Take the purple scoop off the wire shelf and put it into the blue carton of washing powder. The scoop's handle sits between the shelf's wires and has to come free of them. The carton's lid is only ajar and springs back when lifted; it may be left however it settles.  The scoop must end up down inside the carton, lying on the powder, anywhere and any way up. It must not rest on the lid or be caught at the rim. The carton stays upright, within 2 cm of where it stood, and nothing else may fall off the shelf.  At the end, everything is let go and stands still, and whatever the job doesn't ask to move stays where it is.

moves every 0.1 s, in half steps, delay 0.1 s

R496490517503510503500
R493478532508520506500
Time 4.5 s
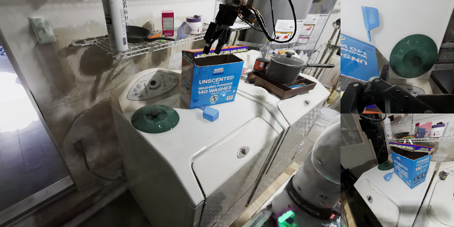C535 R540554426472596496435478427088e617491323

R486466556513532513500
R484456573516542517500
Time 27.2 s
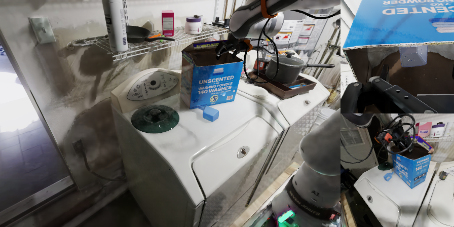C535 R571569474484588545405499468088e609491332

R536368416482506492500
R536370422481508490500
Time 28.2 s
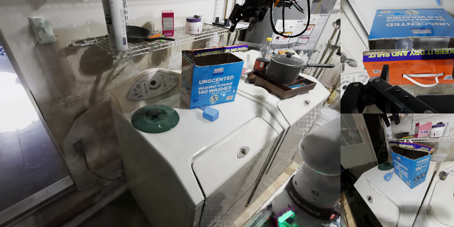C535 R575539458487593533406498467088e614491320

R513502503497508497500
R509500502
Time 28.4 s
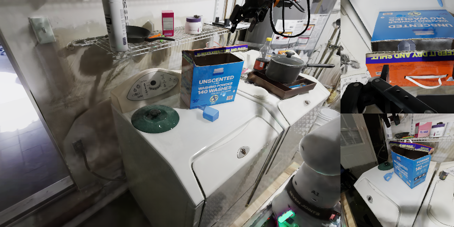C535 R576540458489594533405499469088e613491320

R504500501
R502500502
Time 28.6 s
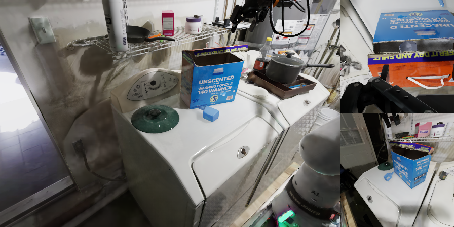C535 R577540458490594532405500470088e613491320

hold
hold
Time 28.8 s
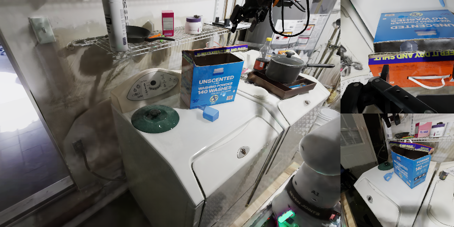C535 R577540458490594532404500471088e613491320

hold
hold
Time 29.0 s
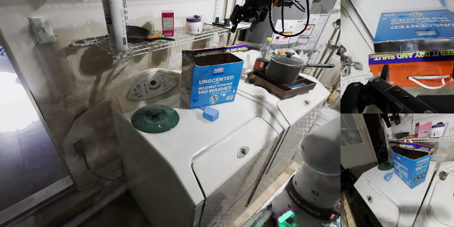C535 R577540458490594532404500471088e613491320

hold
hold
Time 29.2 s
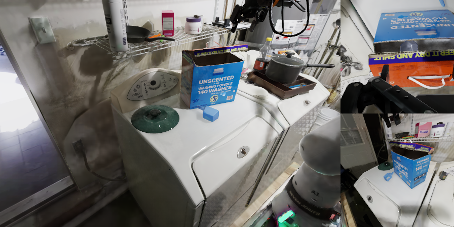C535 R577540458490594532404500471088e613491320

hold
hold
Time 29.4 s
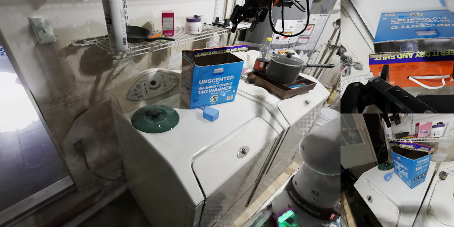C535 R577540458490594532404500471088e613491320

hold
hold
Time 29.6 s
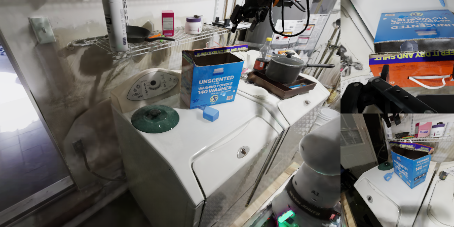C535 R577540458490594532404500471088e613491320

hold
hold
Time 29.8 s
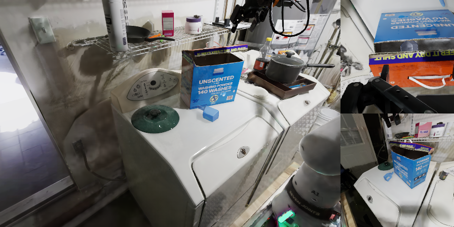C535 R577540458490594532404500471088e613491320

hold
hold
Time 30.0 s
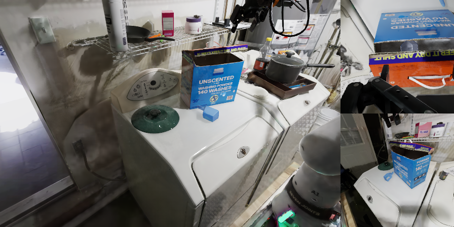C535 R577540458490594532404500471088e613491320

done
